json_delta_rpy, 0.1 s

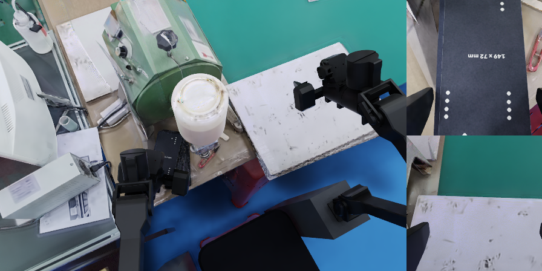R 355 -314 269, 75 -1 -66, -2 -100 0, 85. L 337 146 145, 40 -37 -84, -61 -79 6, 79. Camera 142 110 955, 27 -13 -95, -44 -90 0

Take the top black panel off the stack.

{"left": {"position": {"x": 0.0, "y": -0.4, "z": 1.1}, "rotation": {"roll": 0.1, "pitch": -0.1, "yaw": 0.2}}}
